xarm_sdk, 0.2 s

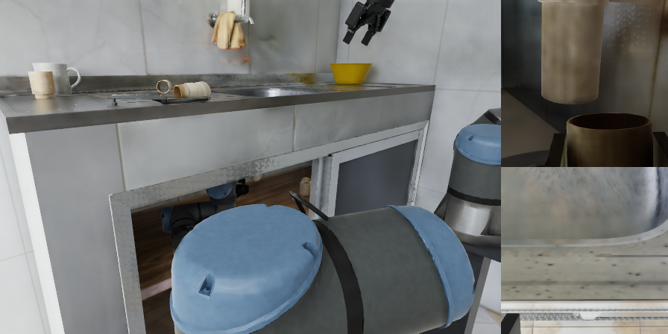R 381 -390 142, 49 0 -87, 0 -100 0, 87. L 708 -248 -235, 58 -81 2, 81 58 -8, 49. Camera -169 465 72, 73 -61 -30, -64 -77 0
right.set_servo_cartesian([381.2, -389.8, 141.7, -180.0, -29.4, 0.0])
right.set_gripper_position(848)
left.set_servo_cartesian([707.5, -247.6, -235.1, -75.0, 85.1, -129.4])
left.set_gripper_position(471)

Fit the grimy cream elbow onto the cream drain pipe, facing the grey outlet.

left.set_servo_cartesian([707.0, -258.3, -231.4, -68.2, 83.8, -120.8])
left.set_gripper_position(84)
